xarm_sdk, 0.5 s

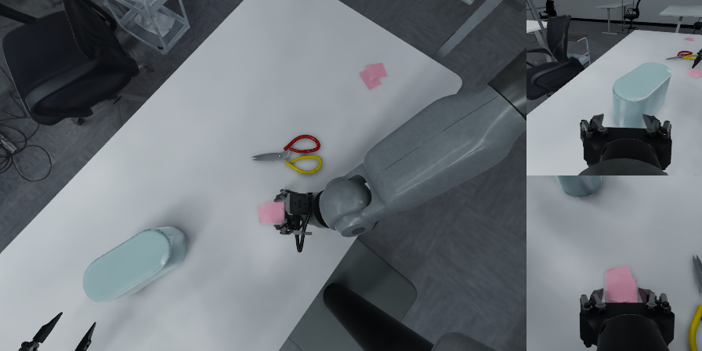R 450 -63 16, 29 24 -93, 64 -77 0, 70. L 628 418 126, 36 -73 -58, -90 -44 0, 81. Camera 444 -1 755, 14 -16 -98, -75 -66 0
right.set_servo_cartesian([449.9, -62.6, 16.5, 179.9, -21.9, 39.9])
right.set_gripper_position(668)
left.set_servo_cartesian([628.4, 418.4, 125.6, -179.9, -54.9, -63.9])
left.set_gripper_position(769)

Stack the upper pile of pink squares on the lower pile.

right.set_servo_cartesian([449.8, -62.9, 60.7, 179.9, -21.9, 39.9])
right.set_gripper_position(665)
left.set_servo_cartesian([629.3, 418.5, 126.3, -179.7, -54.9, -64.1])
left.set_gripper_position(763)
